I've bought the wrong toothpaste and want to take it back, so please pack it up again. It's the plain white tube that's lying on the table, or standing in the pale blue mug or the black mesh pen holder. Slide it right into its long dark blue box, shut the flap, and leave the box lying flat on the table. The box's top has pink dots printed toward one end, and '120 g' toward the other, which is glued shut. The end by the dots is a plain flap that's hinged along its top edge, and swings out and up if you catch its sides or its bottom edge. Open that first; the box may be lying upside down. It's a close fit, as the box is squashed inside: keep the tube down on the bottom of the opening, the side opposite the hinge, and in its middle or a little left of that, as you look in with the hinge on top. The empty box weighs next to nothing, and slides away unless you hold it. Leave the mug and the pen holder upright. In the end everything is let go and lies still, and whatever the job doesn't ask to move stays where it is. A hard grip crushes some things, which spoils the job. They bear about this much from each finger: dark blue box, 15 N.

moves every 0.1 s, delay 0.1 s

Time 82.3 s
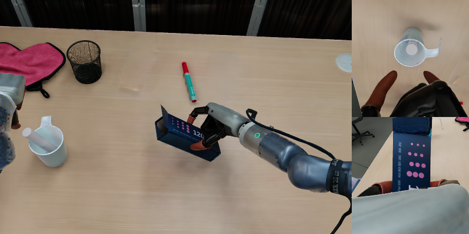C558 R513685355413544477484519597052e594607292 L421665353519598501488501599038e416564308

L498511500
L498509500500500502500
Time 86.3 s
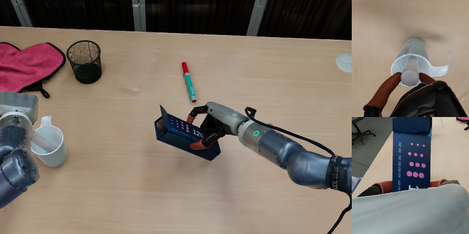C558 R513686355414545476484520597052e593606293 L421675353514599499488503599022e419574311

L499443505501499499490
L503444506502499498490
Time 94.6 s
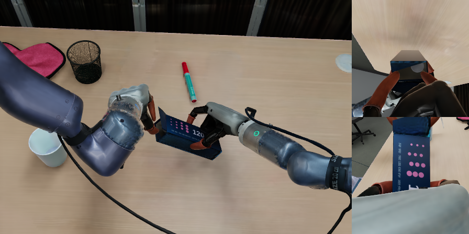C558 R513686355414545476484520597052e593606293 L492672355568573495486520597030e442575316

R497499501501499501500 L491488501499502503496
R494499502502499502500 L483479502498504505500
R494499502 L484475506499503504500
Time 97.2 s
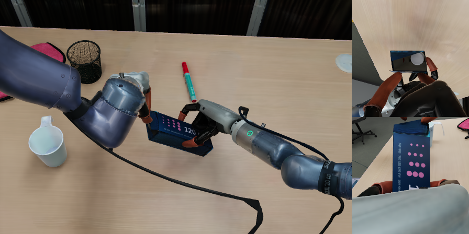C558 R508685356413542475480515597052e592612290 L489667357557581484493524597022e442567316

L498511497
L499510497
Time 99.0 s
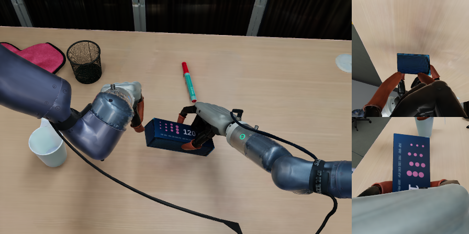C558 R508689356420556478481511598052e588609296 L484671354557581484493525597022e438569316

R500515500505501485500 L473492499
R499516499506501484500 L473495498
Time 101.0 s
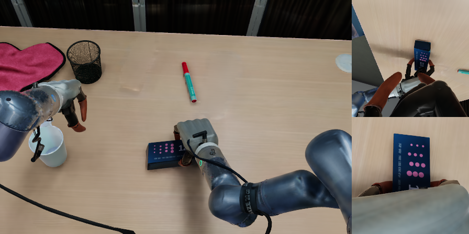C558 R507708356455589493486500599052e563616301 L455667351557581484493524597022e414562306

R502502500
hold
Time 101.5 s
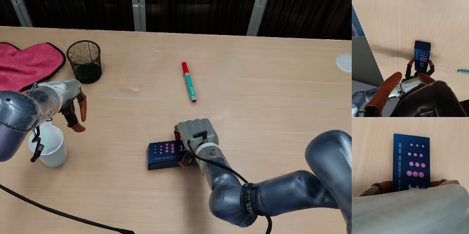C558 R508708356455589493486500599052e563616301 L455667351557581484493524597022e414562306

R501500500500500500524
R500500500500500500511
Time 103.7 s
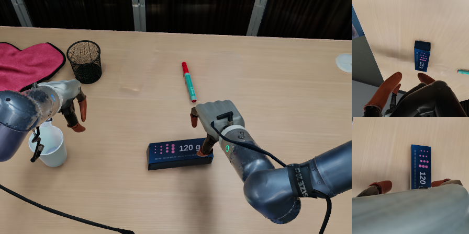C558 R517680350455589493486500599065e579595307 L454667351557581484493524597022e414562306

hold
hold
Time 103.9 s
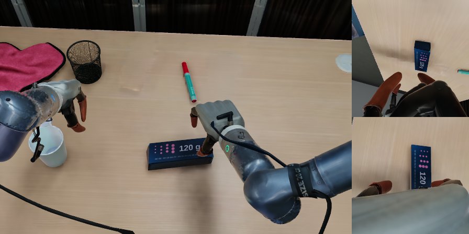C558 R517680350455589493486500599065e579595307 L454667351557581484493524597022e414562306

hold
hold
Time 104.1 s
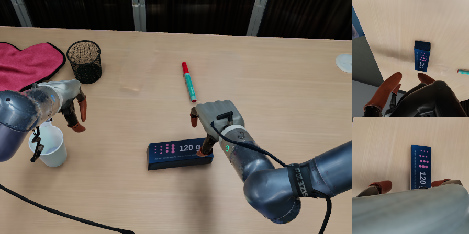C558 R517680350455589493486500599065e579595307 L454667351557581484493524597022e414562306

hold
hold
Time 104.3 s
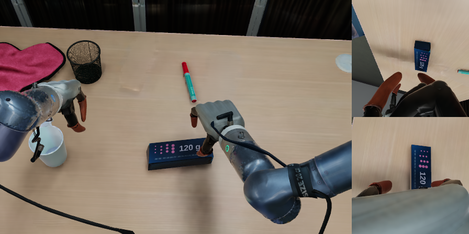C558 R517680350455589493486500599065e579595307 L454667351557581484493524597022e414562306

done
